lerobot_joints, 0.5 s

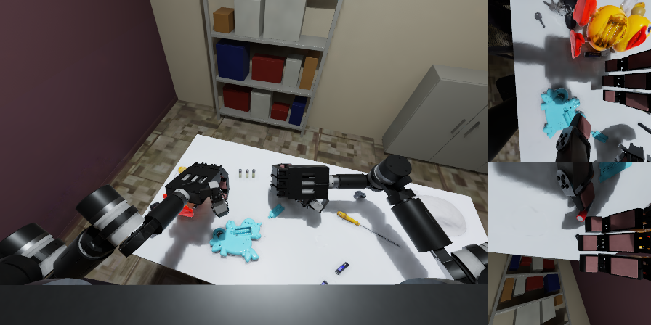R joints 136 -70 -121 -66 -60 -72 54, 558 -154 49, -23 53 -82, 69 68 25, 15, tips -22 93 158, -29 115 144, -39 126 113, -37 144 87. L joints 42 82 137 113 -4 -82 133, 444 82 110, 7 -90 -43, -66 -36 66, 76, tips -26 -97 158, -9 -176 184, -16 -198 159, -12 -215 128. Torso joints 13. Base. Camera 111 2 738, 64 0 -77, 0 -100 0
{"right_j1.pos": 135.8, "right_j2.pos": -70.3, "right_j3.pos": -120.8, "right_j4.pos": -66.4, "right_j5.pos": -60.3, "right_j6.pos": -71.7, "right_j7.pos": 53.9, "right_grip.pos": 13, "right_thumb_x.pos": -21.8, "right_thumb_y.pos": 93.3, "right_thumb_z.pos": 158.3, "right_index_x.pos": -29.2, "right_index_y.pos": 115.0, "right_index_z.pos": 144.4, "right_middle_x.pos": -39.3, "right_middle_y.pos": 125.7, "right_middle_z.pos": 112.5, "right_ring_x.pos": -36.9, "right_ring_y.pos": 144.2, "right_ring_z.pos": 87.3, "left_j1.pos": 42.2, "left_j2.pos": 82.5, "left_j3.pos": 137.3, "left_j4.pos": 113.1, "left_j5.pos": -4.4, "left_j6.pos": -82.5, "left_j7.pos": 133.0, "left_grip.pos": 62, "left_thumb_x.pos": -26.1, "left_thumb_y.pos": -96.9, "left_thumb_z.pos": 158.4, "left_index_x.pos": -8.7, "left_index_y.pos": -176.0, "left_index_z.pos": 183.8, "left_middle_x.pos": -15.9, "left_middle_y.pos": -198.3, "left_middle_z.pos": 159.0, "left_ring_x.pos": -11.7, "left_ring_y.pos": -214.9, "left_ring_z.pos": 127.9, "t1.pos": 12.5, "forward.pos": 0.0, "left.pos": 0.0, "turn_left.pos": 0.0}

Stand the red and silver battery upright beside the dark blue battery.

{"right_j1.pos": 143.7, "right_j2.pos": -73.7, "right_j3.pos": -130.0, "right_j4.pos": -71.1, "right_j5.pos": -73.5, "right_j6.pos": -73.8, "right_j7.pos": 44.3, "right_grip.pos": 12, "right_thumb_x.pos": -21.3, "right_thumb_y.pos": 93.2, "right_thumb_z.pos": 158.8, "right_index_x.pos": -29.1, "right_index_y.pos": 115.4, "right_index_z.pos": 144.7, "right_middle_x.pos": -39.1, "right_middle_y.pos": 126.4, "right_middle_z.pos": 113.1, "right_ring_x.pos": -36.8, "right_ring_y.pos": 144.8, "right_ring_z.pos": 87.8, "left_j1.pos": 42.2, "left_j2.pos": 82.5, "left_j3.pos": 137.3, "left_j4.pos": 113.1, "left_j5.pos": -4.4, "left_j6.pos": -82.5, "left_j7.pos": 133.0, "left_grip.pos": 62, "left_thumb_x.pos": -25.7, "left_thumb_y.pos": -97.1, "left_thumb_z.pos": 158.2, "left_index_x.pos": -8.6, "left_index_y.pos": -175.9, "left_index_z.pos": 183.7, "left_middle_x.pos": -15.1, "left_middle_y.pos": -199.1, "left_middle_z.pos": 159.4, "left_ring_x.pos": -11.4, "left_ring_y.pos": -214.8, "left_ring_z.pos": 127.8, "t1.pos": 12.5, "forward.pos": 0.0, "left.pos": 0.0, "turn_left.pos": 0.0}
